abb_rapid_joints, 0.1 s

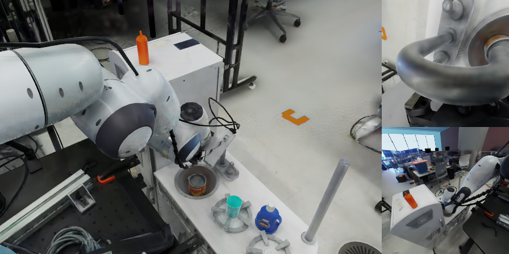R joints 13 98 11 -58 -10 177 -90, 659 287 52, 30 24 -92, -88 -30 -36, 45. Camera 190 -365 924, 40 62 -67, 84 -54 0
MoveAbsJ [13.3,97.9,11.1,-58.3,-10.3,176.7,-90.4], vmax, fine, tool0;
g_MoveTo 44.9;

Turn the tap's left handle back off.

MoveAbsJ [13.5,94.0,9.9,-64.4,-10.2,179.7,-89.4], vmax, fine, tool0;
g_MoveTo 45.4;
